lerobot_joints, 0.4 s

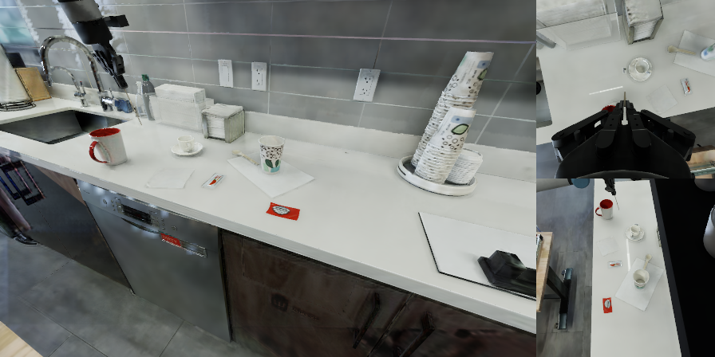R joints -170 -70 68 -101 -94 22, 657 241 268, 23 -2 -97, -21 -98 -3, 5. Camera 155 -443 385, 79 30 -53, 37 -93 3
{"j1.pos": -169.6, "j2.pos": -70.0, "j3.pos": 67.7, "j4.pos": -100.6, "j5.pos": -93.6, "j6.pos": 22.4, "grip.pos": 6}

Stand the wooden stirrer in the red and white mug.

{"j1.pos": -158.9, "j2.pos": -75.7, "j3.pos": 72.8, "j4.pos": -102.0, "j5.pos": -99.8, "j6.pos": 31.9, "grip.pos": 0}
